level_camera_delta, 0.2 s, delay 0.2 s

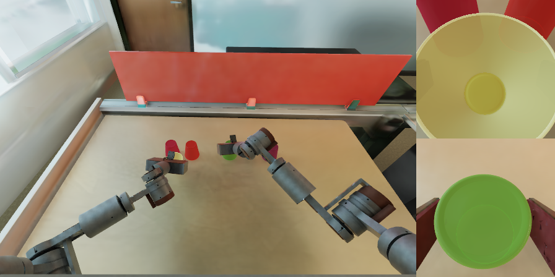R 111 737 638, -8 71 70, 99 0 12, 61. L -155 751 554, 8 71 70, 99 0 -13, 84. Base. Camera 812, 0 73 68, 100 0 0

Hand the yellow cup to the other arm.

R500501500500500500517 L501498503500501500450 B500500500
